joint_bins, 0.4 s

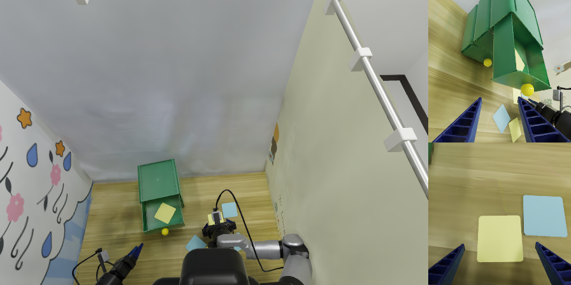R joints -46 -36 79 -114 -3 77 -5, 351 -52 47, 63 12 -77, 19 -98 0, 97. L joints 67 72 3 -134 53 -21 43, 227 292 198, 83 -35 -43, 12 -64 76, 51. Camera 67 -22 1368, 49 -2 -87, -3 -100 0

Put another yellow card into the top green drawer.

130 131 130 134 132 126 130 240 128 128 128 128 128 128 128 128
